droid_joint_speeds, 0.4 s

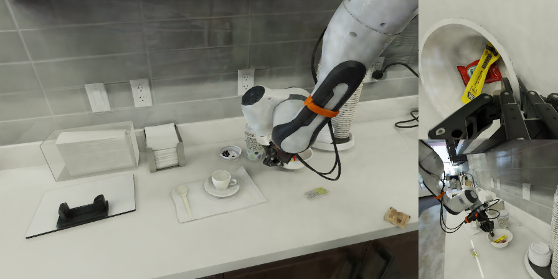R joints 7 35 -11 -112 -42 140 32, 599 -123 41, 0 -52 -86, -2 86 -52, 11. Camera 219 508 527, 69 -54 -48, -64 -77 -5

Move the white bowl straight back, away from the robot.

[0.00, 0.00, 0.01, 0.00, 0.00, -0.01, 0.00, 0.88]
